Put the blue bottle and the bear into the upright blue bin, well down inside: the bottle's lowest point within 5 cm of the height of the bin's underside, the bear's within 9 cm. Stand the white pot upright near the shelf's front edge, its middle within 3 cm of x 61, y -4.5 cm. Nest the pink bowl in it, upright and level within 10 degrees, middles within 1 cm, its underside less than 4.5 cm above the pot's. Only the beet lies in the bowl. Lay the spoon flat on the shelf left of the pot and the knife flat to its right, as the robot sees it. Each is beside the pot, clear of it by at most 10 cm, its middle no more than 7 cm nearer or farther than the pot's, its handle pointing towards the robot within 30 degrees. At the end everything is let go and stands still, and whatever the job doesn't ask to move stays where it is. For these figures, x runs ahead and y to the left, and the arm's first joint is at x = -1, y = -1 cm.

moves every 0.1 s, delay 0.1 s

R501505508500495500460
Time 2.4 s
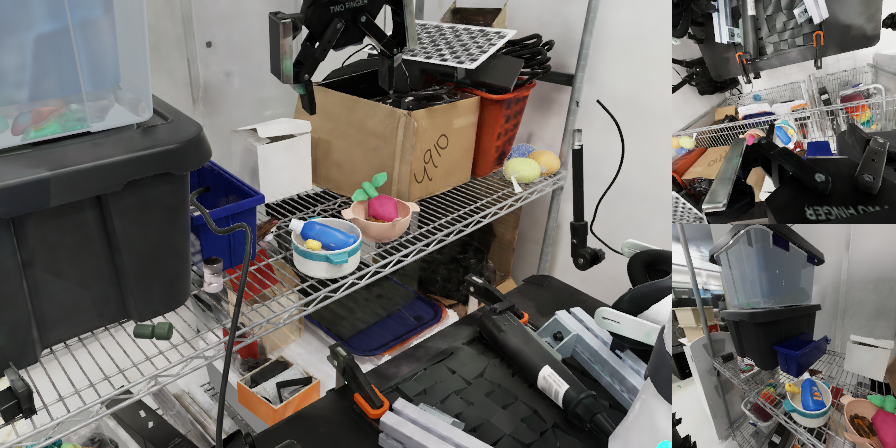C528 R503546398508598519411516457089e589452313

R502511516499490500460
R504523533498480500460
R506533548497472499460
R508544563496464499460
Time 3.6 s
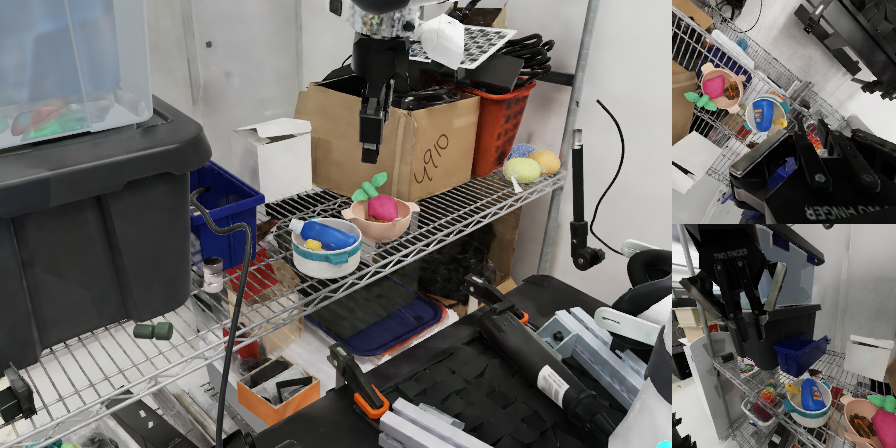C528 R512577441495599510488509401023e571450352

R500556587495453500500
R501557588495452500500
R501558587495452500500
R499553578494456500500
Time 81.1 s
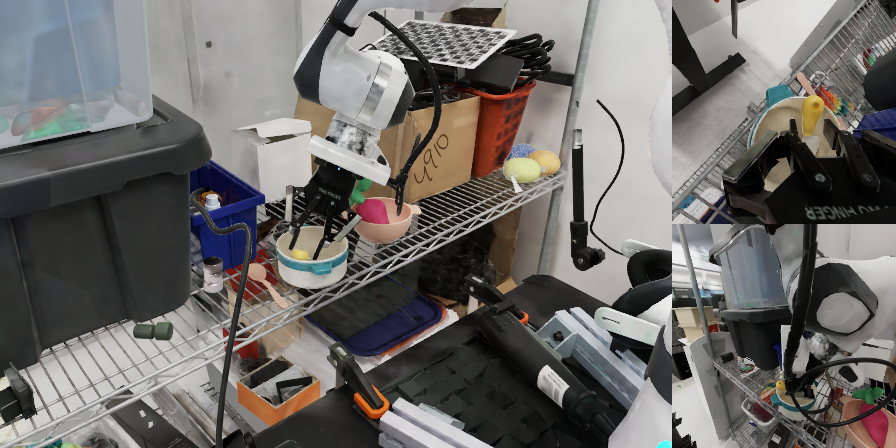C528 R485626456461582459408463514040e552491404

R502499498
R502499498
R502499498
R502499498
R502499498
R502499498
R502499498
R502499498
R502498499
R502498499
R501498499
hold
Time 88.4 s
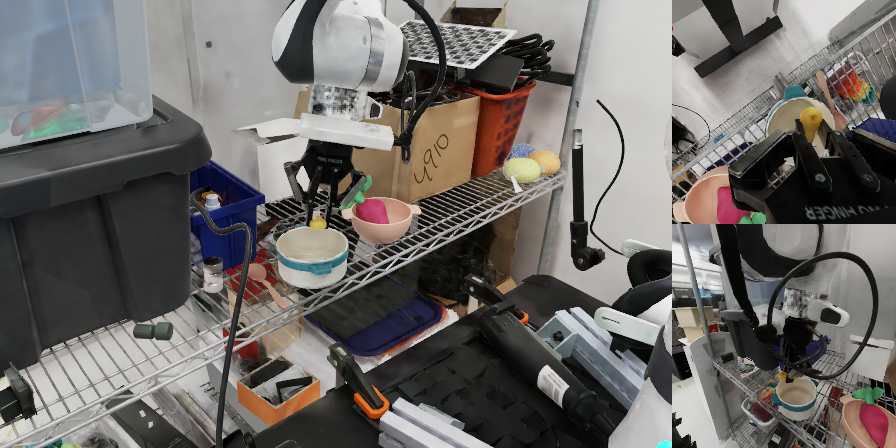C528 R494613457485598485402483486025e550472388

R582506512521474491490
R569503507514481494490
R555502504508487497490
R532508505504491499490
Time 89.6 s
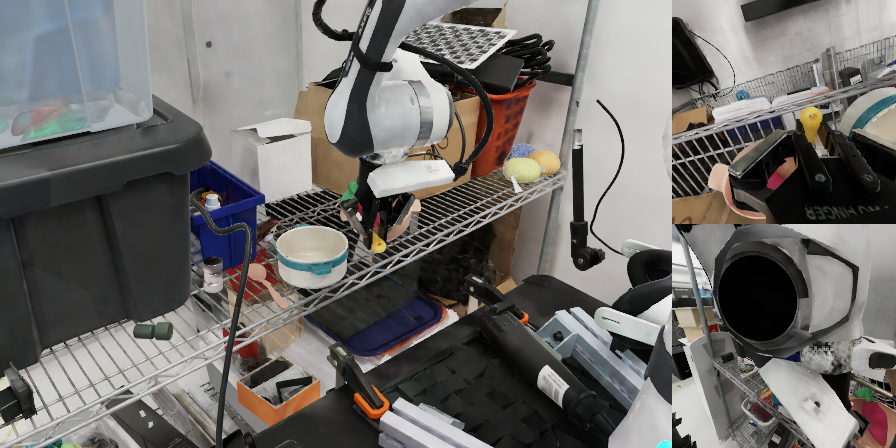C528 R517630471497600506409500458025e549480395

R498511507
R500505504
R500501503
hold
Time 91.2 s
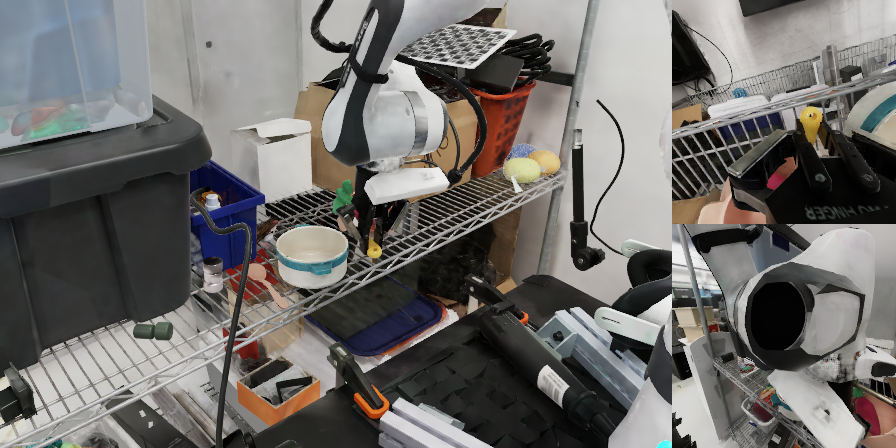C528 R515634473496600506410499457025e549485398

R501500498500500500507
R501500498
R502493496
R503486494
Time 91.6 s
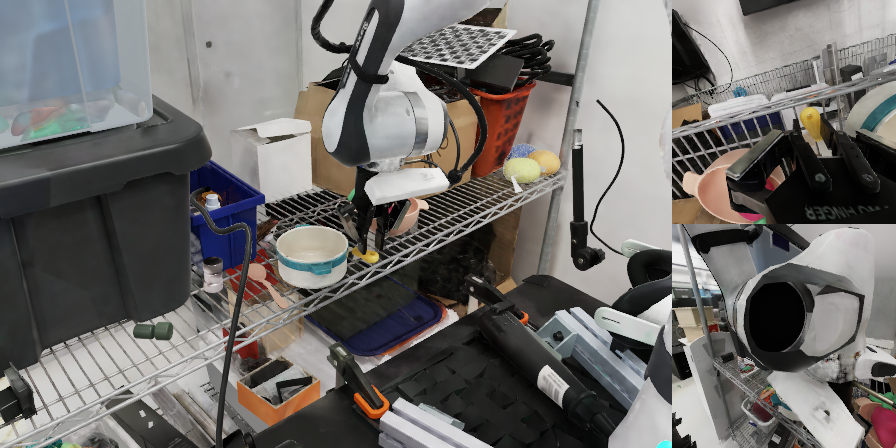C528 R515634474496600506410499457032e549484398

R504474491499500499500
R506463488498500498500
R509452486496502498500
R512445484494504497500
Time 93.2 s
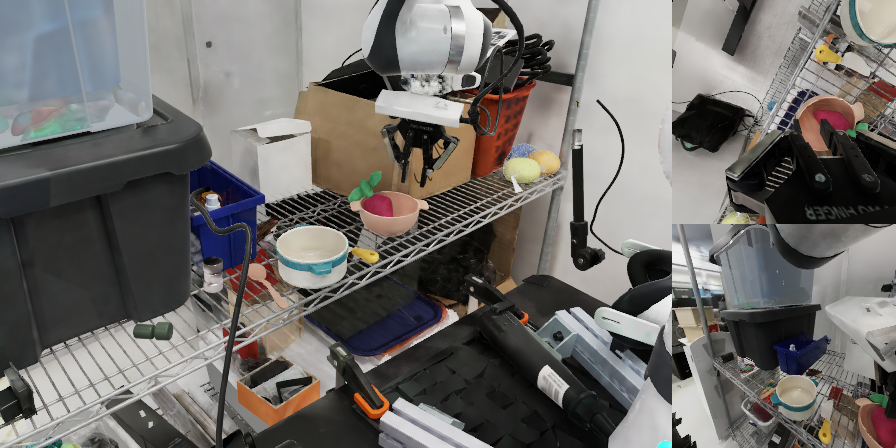C528 R536607489494600507407492537032e557472391

R494499501496507502500
R494499500496505502500
R495499500497505502500
R495499500497504502500
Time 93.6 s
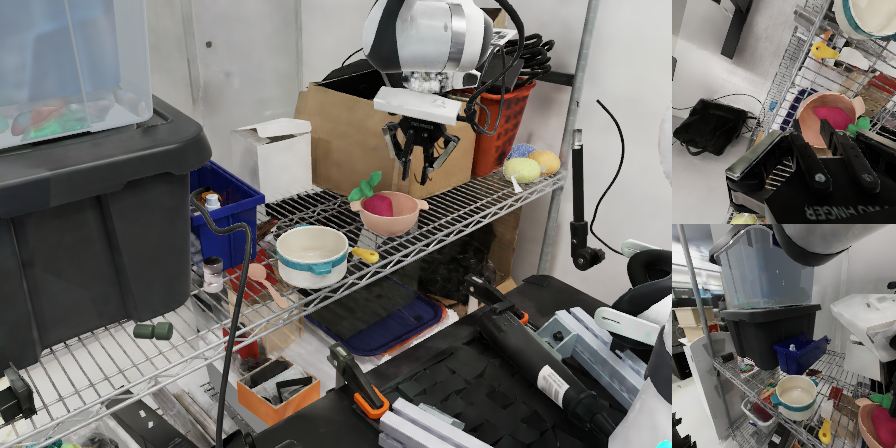C528 R536607489494600506409492541032e557473392

R496499501497503501500
R497499501
R498500501
hold
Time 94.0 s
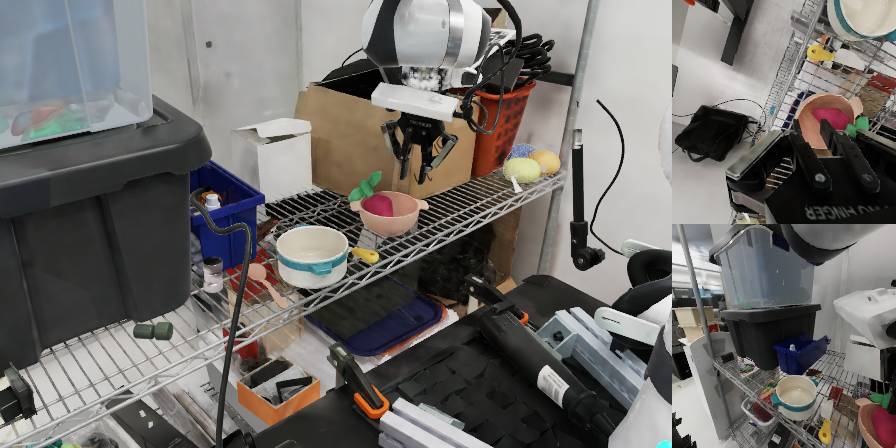C528 R535606490493600504411492544032e557473392

hold
hold
hold
hold
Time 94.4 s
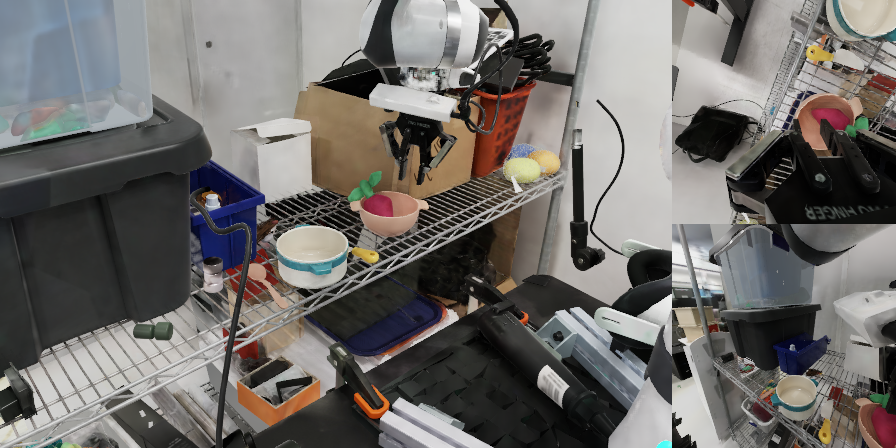C528 R534607490493600503411492544032e556474392

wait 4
R502507503
R505514506
R510531513
R514545521
R514553525
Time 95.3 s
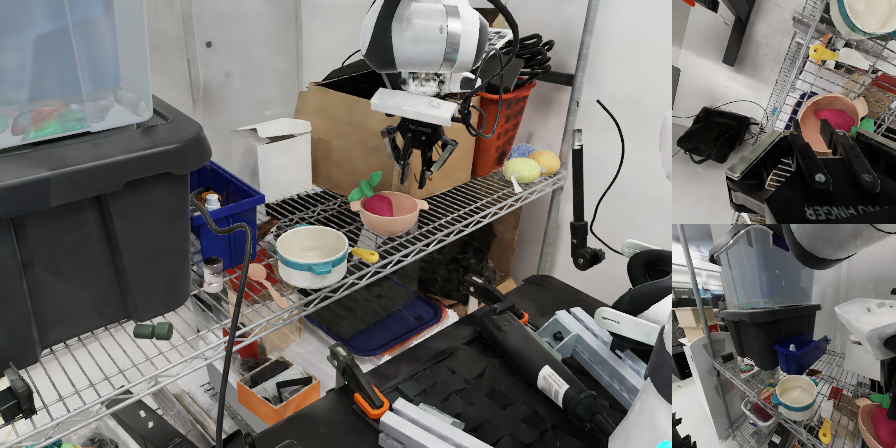C528 R536610490494600502411493545032e556476394

R511557526502499501500
R504548521503498502500
R498537516503498503500
R495522513503498503500
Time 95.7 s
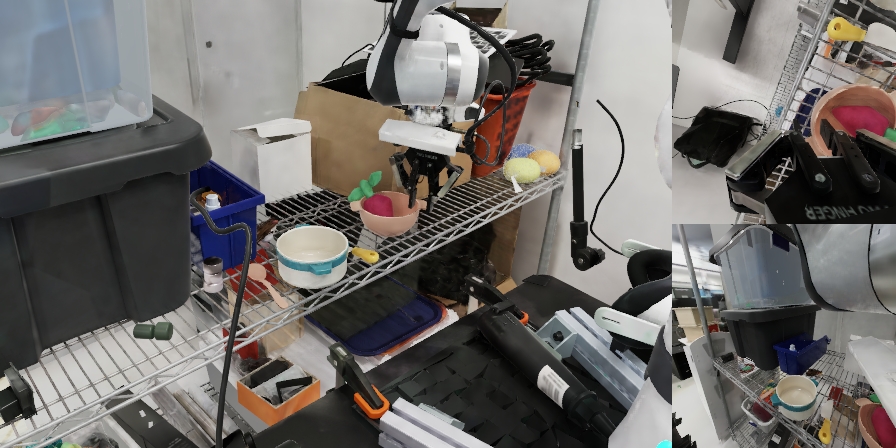C528 R540625494495600501411495546032e555485401

R494510511503498503500
R495502510503498503500
R496500508503498503500
R497500507502498503500
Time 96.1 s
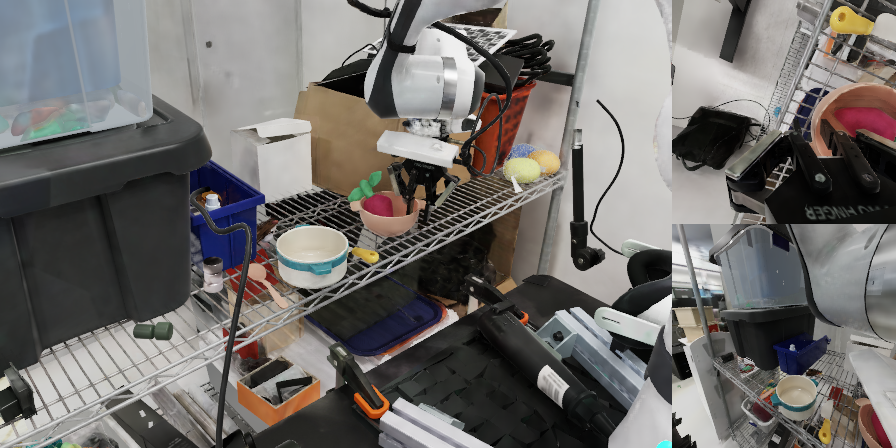C528 R540628495495600502411495546032e554489403

R498501505502498503500
R499501504
R500501503
hold
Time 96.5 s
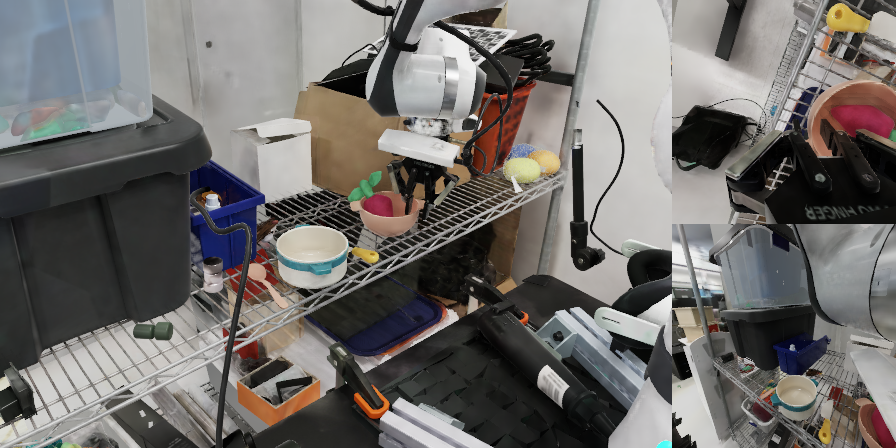C528 R539628496493600503411492544032e556489404

hold
hold
hold
hold
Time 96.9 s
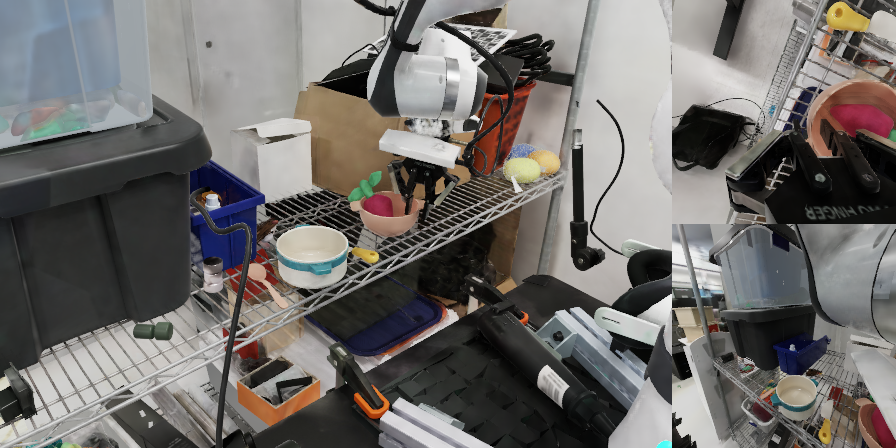C528 R539628497492600504411491544032e556489404

hold
hold
R500500500500500499468
R500500500500500499468
R500500500500500499472
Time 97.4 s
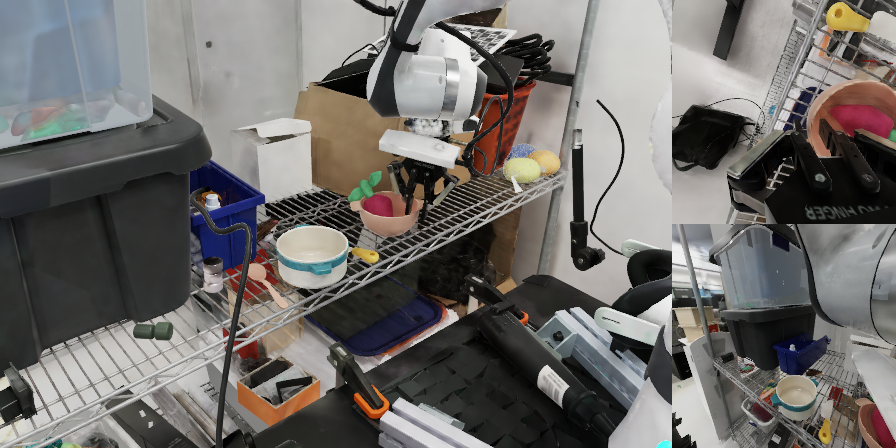C528 R539629497492600504411491544024e556489404

R500500500500500499481
R501500500500500499491
hold
hold
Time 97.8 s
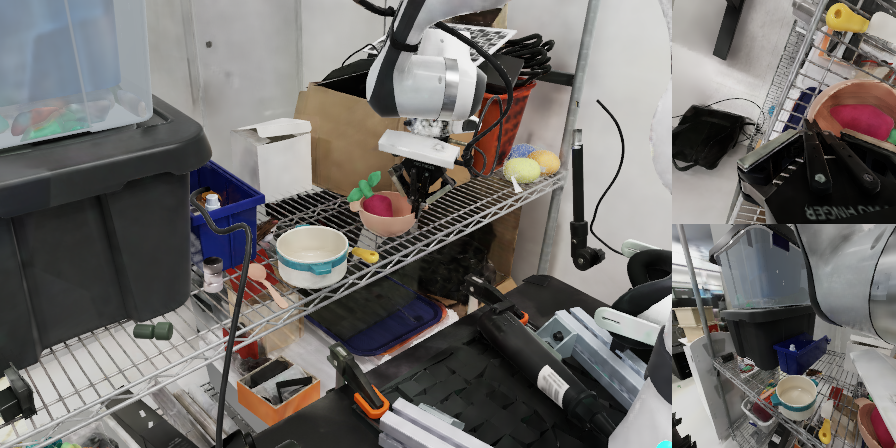C528 R539629497492600504411491544003e556489404

hold
R501493500
R501486500
R498472497
R496459493
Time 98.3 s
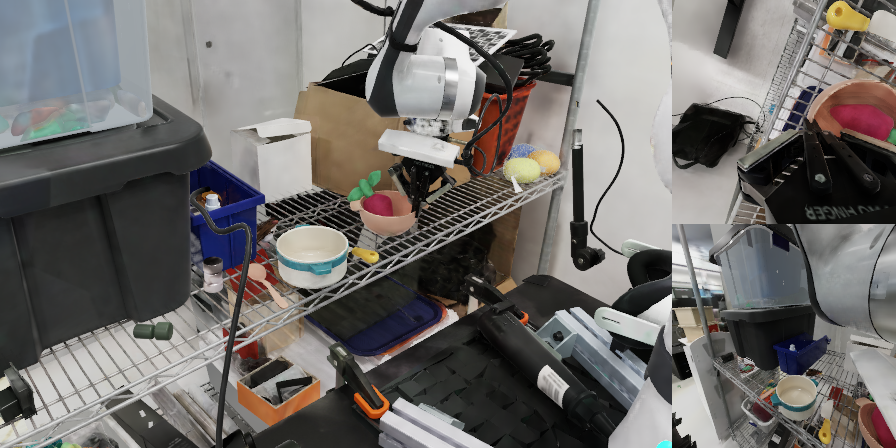C528 R539628497493600504410491543003e555488404

R490445484
R486436473
R478444457497501500497
R472455444497501499497
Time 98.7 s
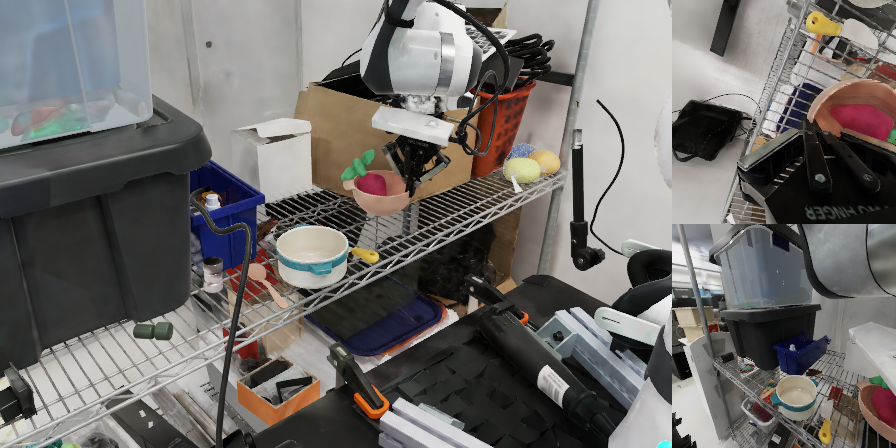C528 R534616498492599507410489543003e555483399

R462473428496501499497
R455486418497501498497
R452494417498501498497
R452498419
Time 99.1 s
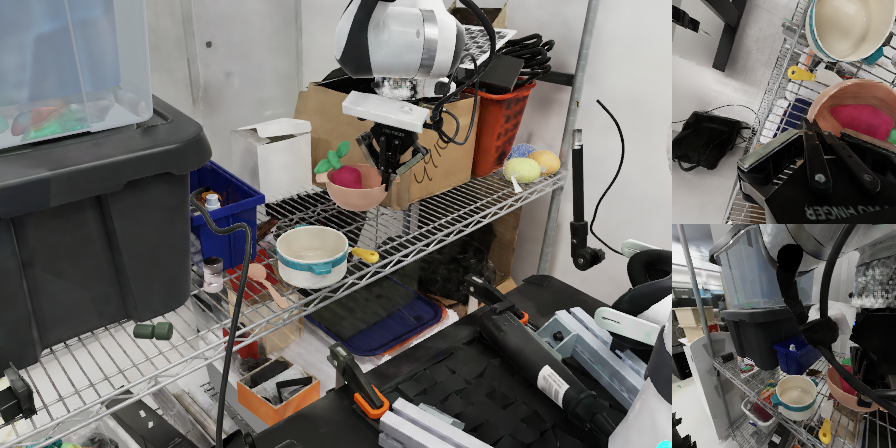C528 R520609483491600504411490544003e552473390

R460500429
R467501438
R478501452
R485500462
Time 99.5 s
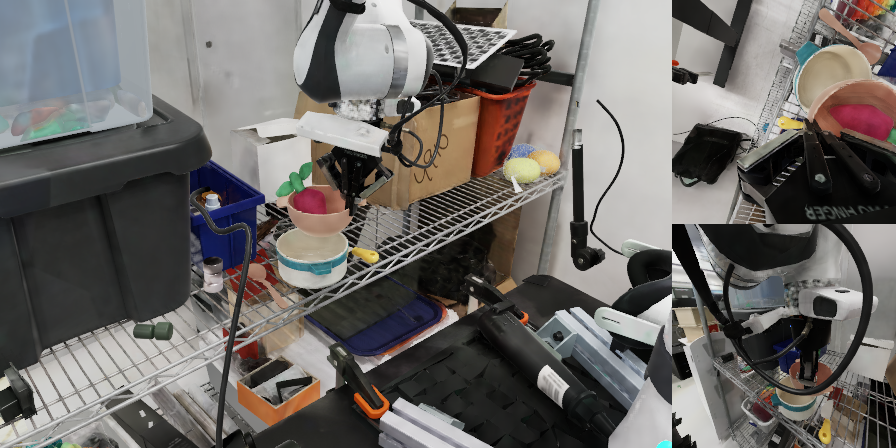C528 R505611464492600504411491544003e546470382

R494497475
R500494484
R504492490
R505492492
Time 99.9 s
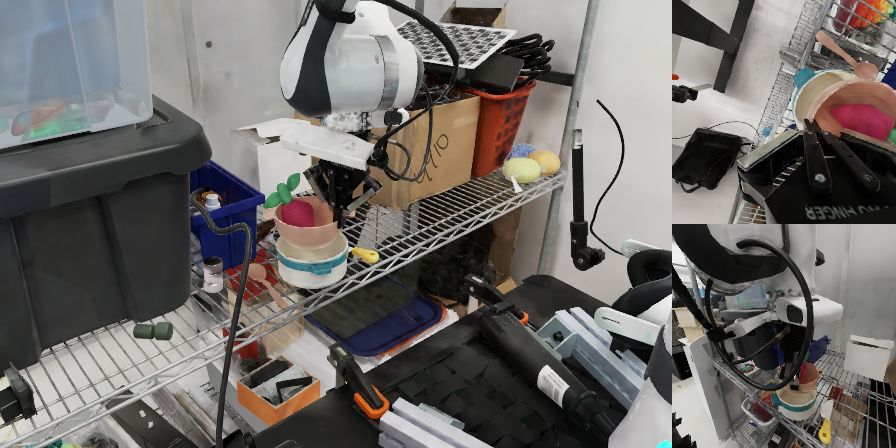C528 R501613458492600504411491544003e545469380

R505492492
R504493492
R503495494
R502497496
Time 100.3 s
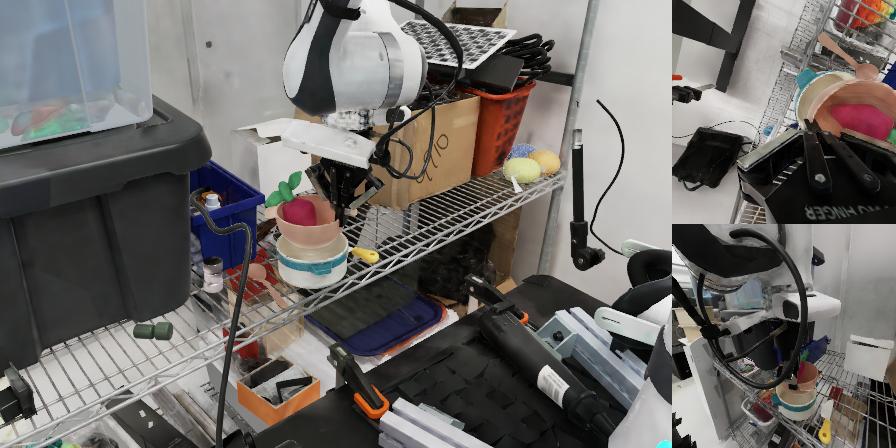C528 R502611457493600504411492545003e546467379

hold
hold
R499502502
R498502502
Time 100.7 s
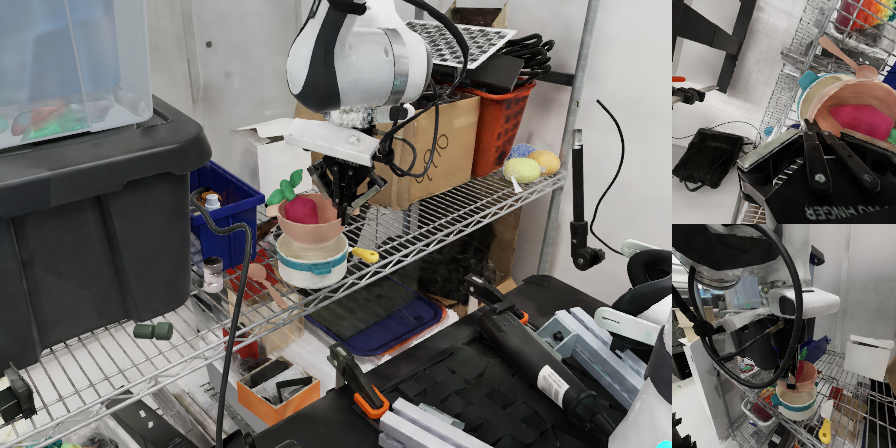C528 R503610456492600504411491545003e547466378

R498502502
R499502502
R499502502
R499502502
R499502502
R499502502
R499502502
R499502502
R499502502
R499501502
R499501502
hold
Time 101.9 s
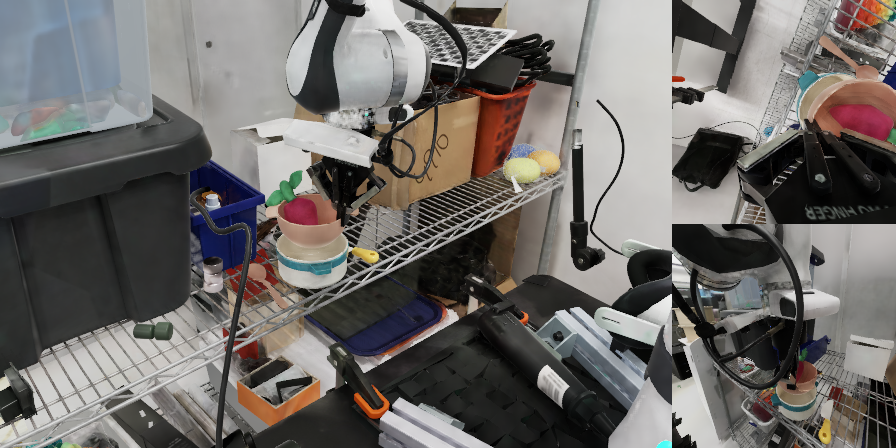C528 R502611456492600504411491545003e547467378

hold
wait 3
R500508499
R500516499
R500525500
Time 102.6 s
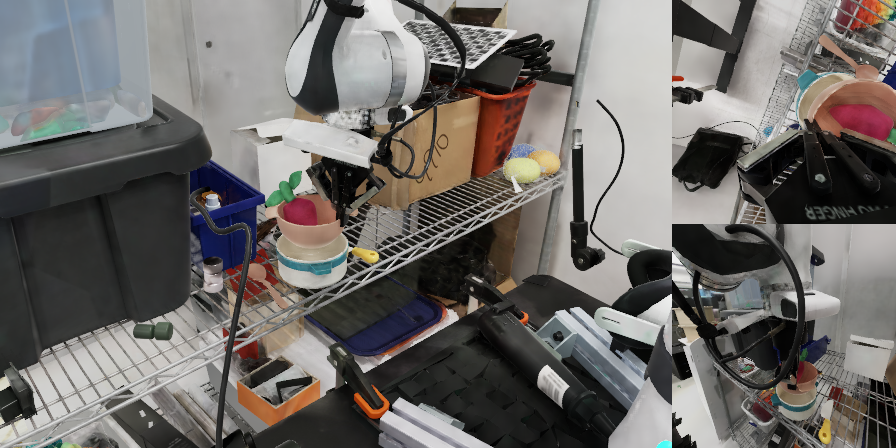C528 R502612456493600504411492545003e547467379

R499531500
R499529501
R498524502
R499515505
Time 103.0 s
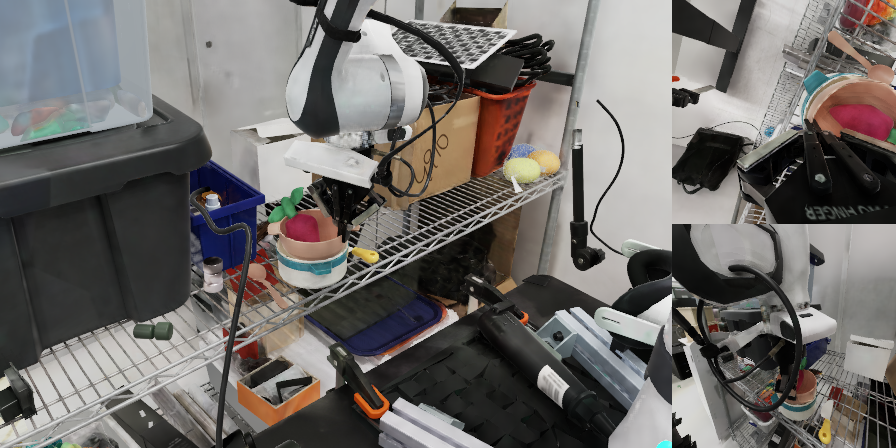C528 R503619456494600504411493544003e544471382

R500507506
R500503505
R500501503
hold
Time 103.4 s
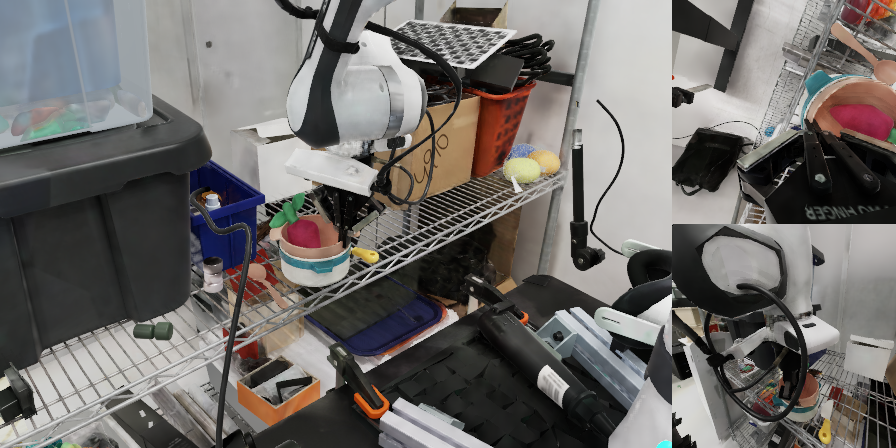C528 R503622457494600505411492545003e543473384

hold
R498501499
hold
hold
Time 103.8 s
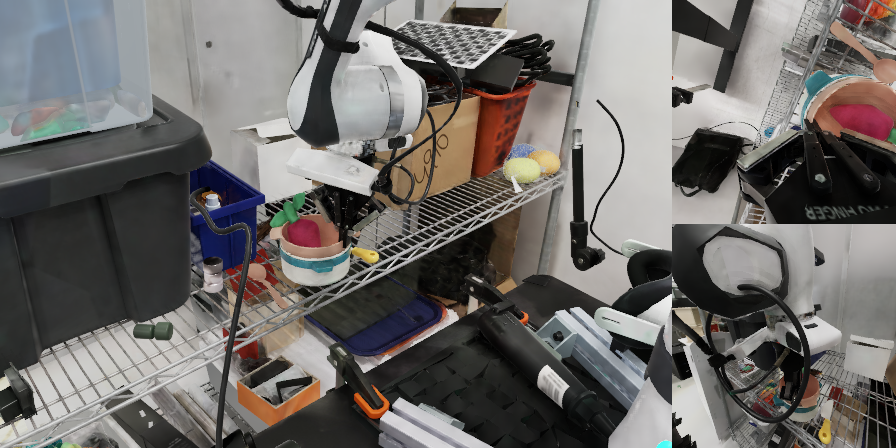C528 R503622458493600505411492545003e543473384

hold
hold
hold
hold
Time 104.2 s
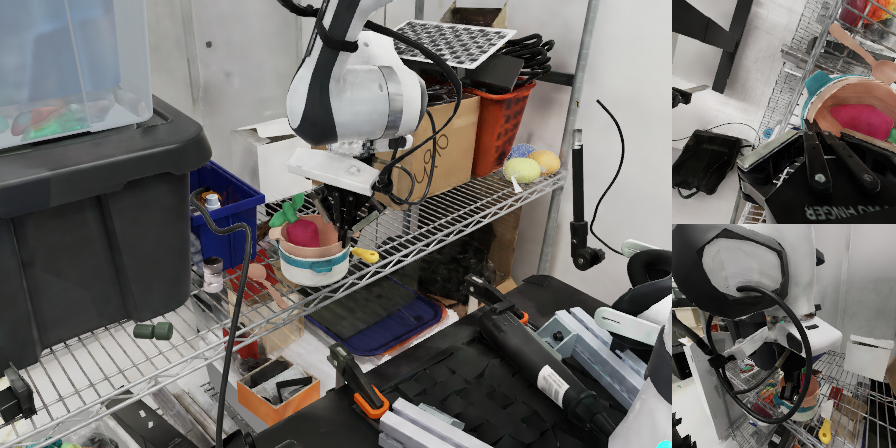C528 R503622458492600504411491545003e544473385

hold
hold
hold
R500500499
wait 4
R500500499500500500540
R500500499500500500540
R500500499500500500540
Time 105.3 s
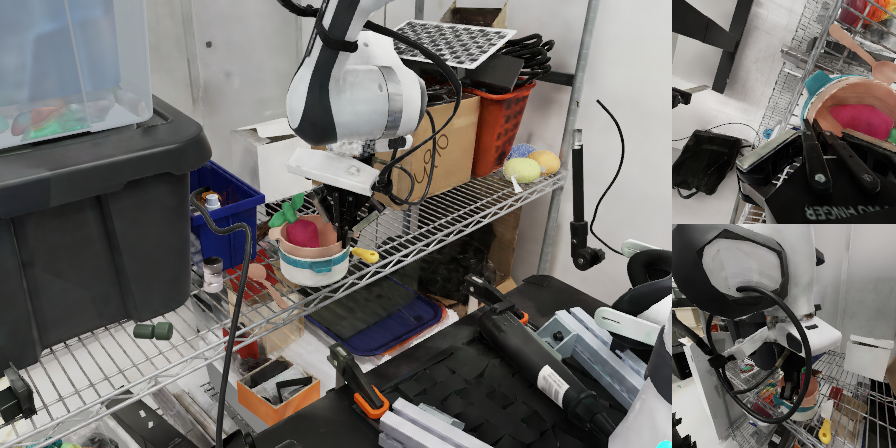C528 R503622457492600504411491544011e544473385

R500499499500500500540
R500490500500500500532
R500482500500500500523
R499468501500497499514
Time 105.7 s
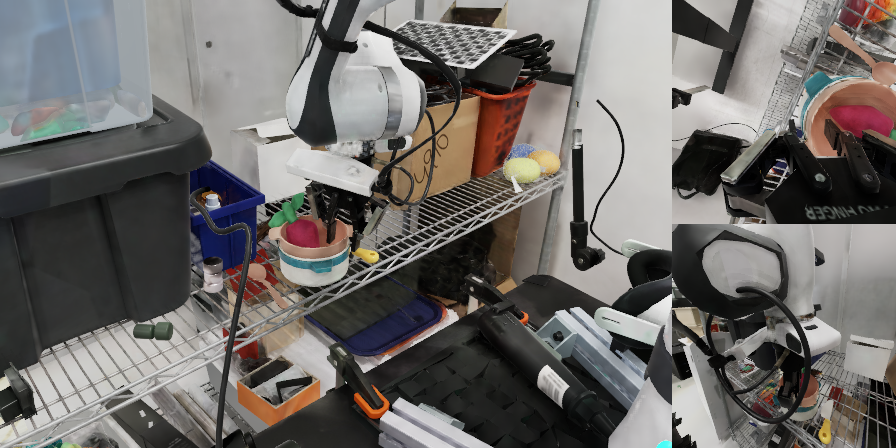C528 R503622457492600504411491544047e544473384

R498456501500494499505
R494450502501485498500
R492448504503477497500
R489447507504468495500
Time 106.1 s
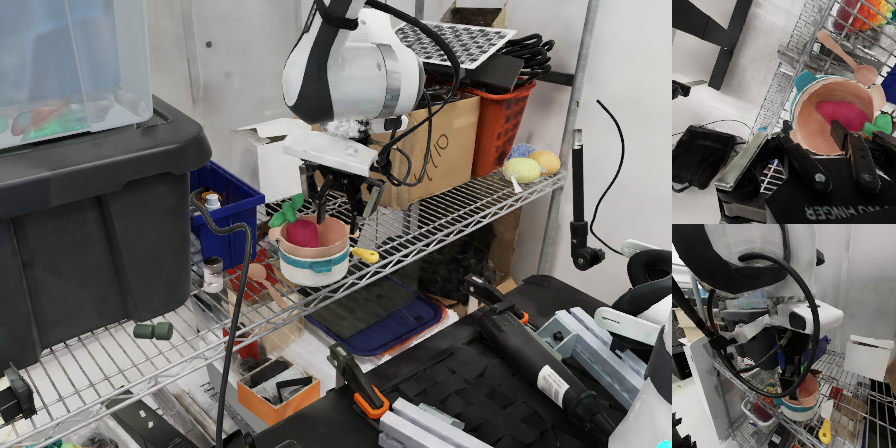C528 R500613459491599505408489538057e546469381

R486447508505462494500
R485451508505462494500
R486455508504464495500
R491465506503472495500
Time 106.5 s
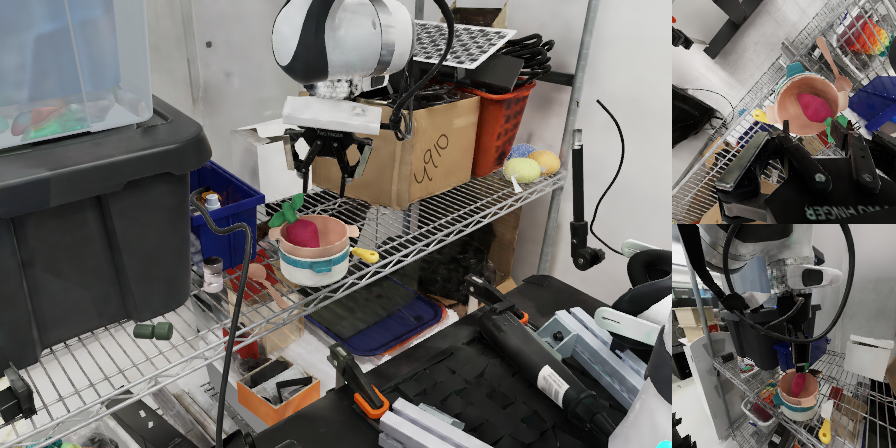C528 R494599462491599508401491503057e549465377

R496474505502478495500
R502484503501486496500
R505490501501492496500
R507493500500496497500
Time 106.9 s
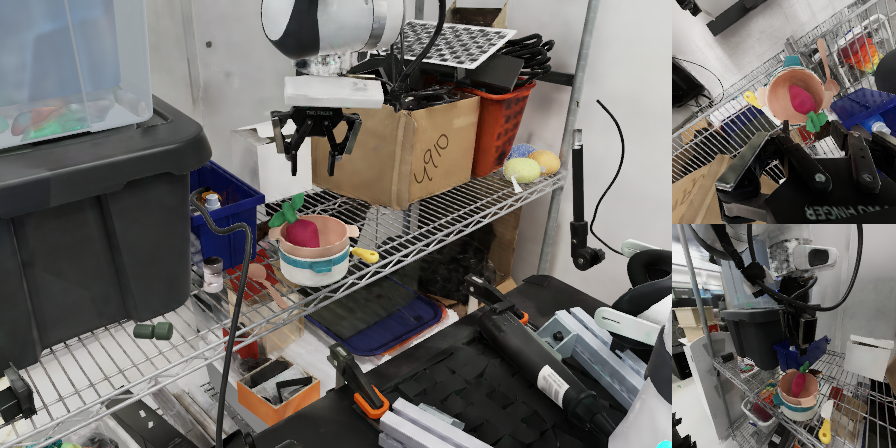C528 R490593464491599509402492483057e550464376

R508494500500497497500
R508494499500498497500
R507494499500498497500
R506494499
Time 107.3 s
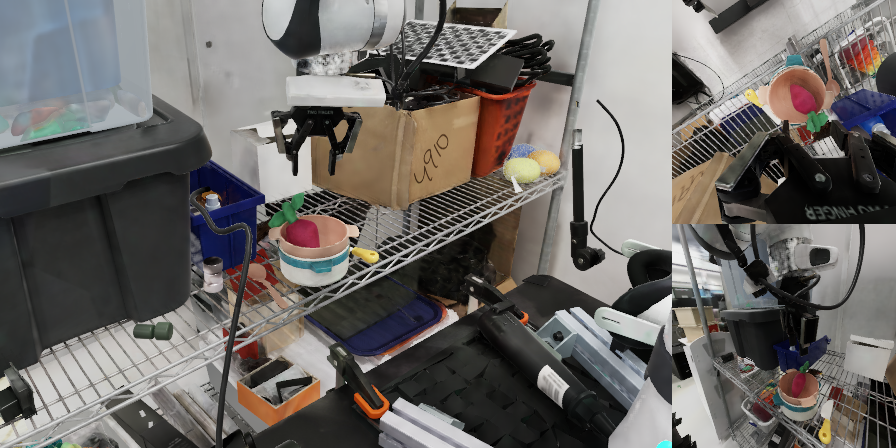C528 R491593464491599509402493481057e551463376

R504495499
R502497499
hold
hold
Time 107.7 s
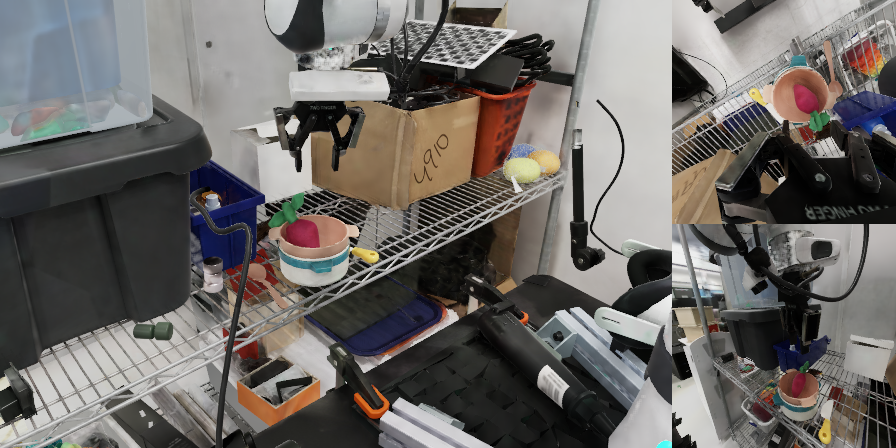C528 R492591464493599508402495479057e552463375

hold
hold
hold
hold
hold
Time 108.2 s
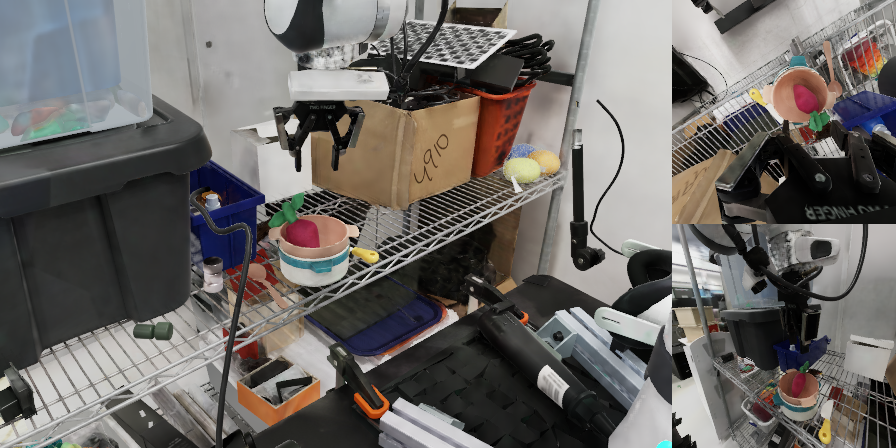C528 R492591464493599508402495480057e552463375

hold
hold
hold
hold
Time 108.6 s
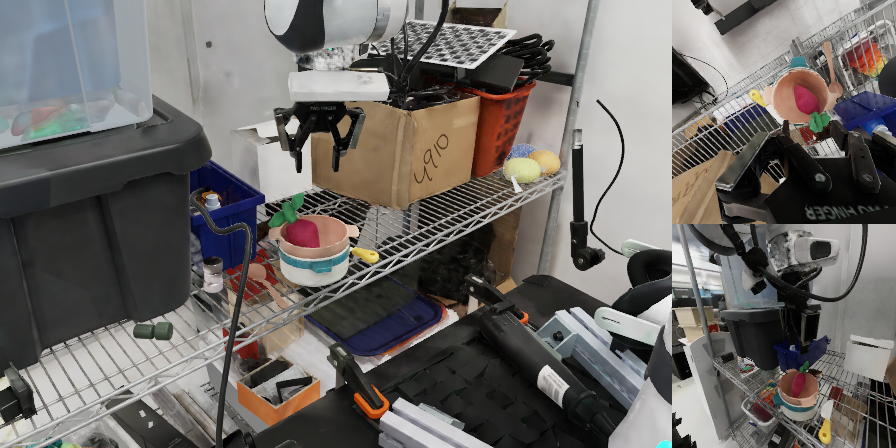C528 R492591464493599508402495480057e552463375

hold
hold
hold
hold
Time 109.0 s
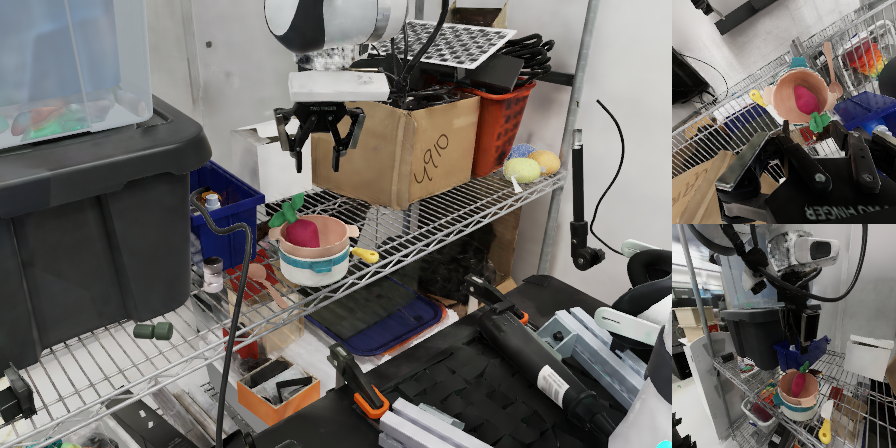C528 R492591464493599508402495480057e552463375

hold
hold
hold
hold
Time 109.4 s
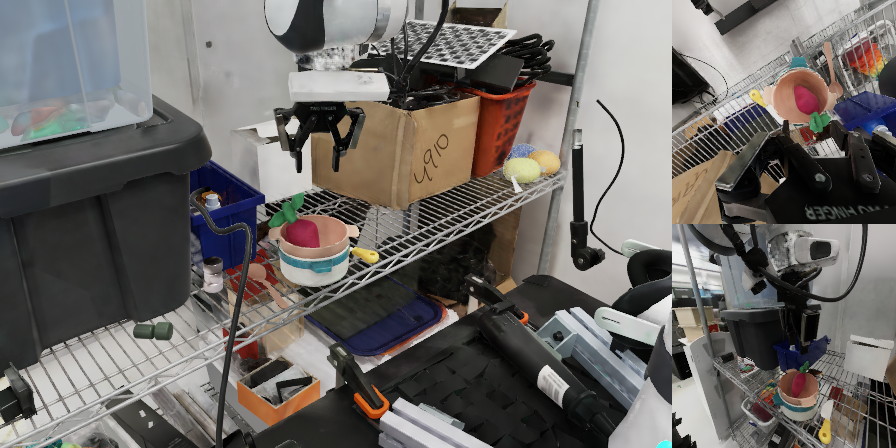C528 R492591464493599508402495480057e552463375

done
